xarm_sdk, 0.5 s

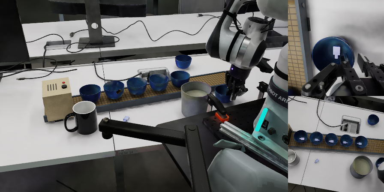R 384 -155 50, 18 -1 -98, -98 6 -18, 25. Camera -384 528 667, 79 -30 -54, -36 -93 0
arm.set_servo_cartesian([384.0, -154.9, 49.9, -169.8, 0.3, -93.7])
arm.set_gripper_position(245)

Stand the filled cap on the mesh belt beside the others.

arm.set_servo_cartesian([384.3, -155.0, 51.5, -169.7, 0.2, -93.6])
arm.set_gripper_position(2)
